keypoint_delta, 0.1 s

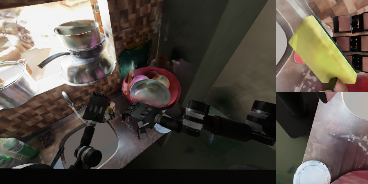R 2 670 294, -76 54 -36, 0 56 83, 112, tips -37 85 167, 54 203 221, 53 231 197, 52 250 165. L -203 673 461, 82 32 48, 49 5 -87, 20, tips -19 -100 155, -33 -122 142, -41 -138 115, -39 -154 87. Base. Camera 862, -1 75 66, 100 1 0

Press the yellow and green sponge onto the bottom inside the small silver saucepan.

R500500500500502504500497496t500500500m501500500r501500500 L499499511497506501502506494t500500500i500500500m500500500r500500500
